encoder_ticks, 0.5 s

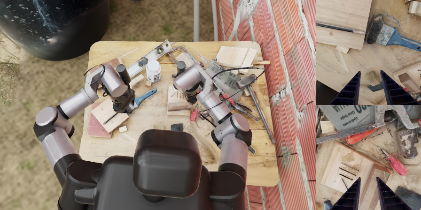R joints -63 -25 42 -68 -45 95 13, 449 -136 83, 9 -15 -98, -87 -49 0, 32. L joints -54 50 -44 -96 75 91 -20, 361 146 127, -7 -13 -99, 86 -50 1, 41. Camera 15 -2 1302, 30 1 -95, 7 -100 1
1335,1762,2521,1270,1540,3130,2199,32,1430,2617,1551,953,2906,3086,1815,41

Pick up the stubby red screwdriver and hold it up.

1365,1751,2482,1239,1529,3165,2430,33,1430,2617,1551,953,2906,3086,1815,42
